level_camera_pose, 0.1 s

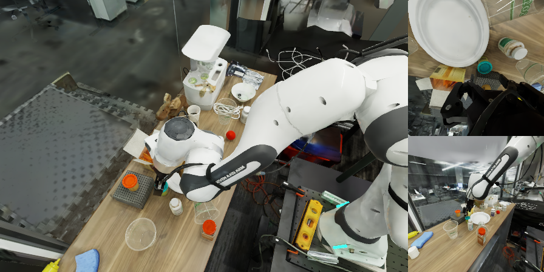R -159 732 314, -29 96 3, -10 0 -100, 70. Camera 835, 0 82 57, 100 0 0
R460683329471596503490500400070

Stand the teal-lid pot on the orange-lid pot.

R459690328471596503490500401070
